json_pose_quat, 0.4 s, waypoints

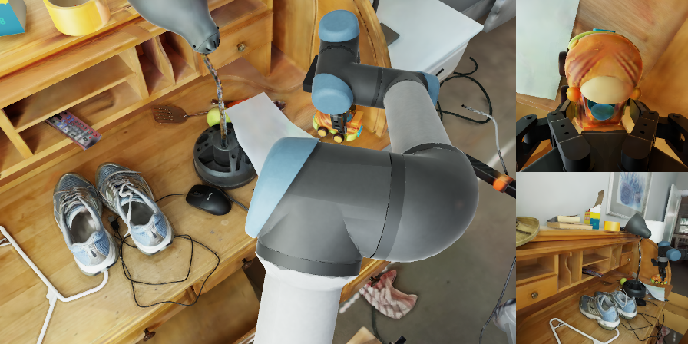R 596 -569 213, -10 -21 -97, 49 -86 14, 64. Camera 176 31 1015, 44 -34 -83, -61 -79 0
{"arm": {"position": [0.596, -0.569, 0.213], "rotation": [0.092, 0.962, 0.246, -0.075], "gripper": 0.064}}

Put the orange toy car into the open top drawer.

{"arm": {"position": [0.483, -0.496, 0.227], "rotation": [0.081, 0.991, 0.045, -0.094], "gripper": 0.024}}
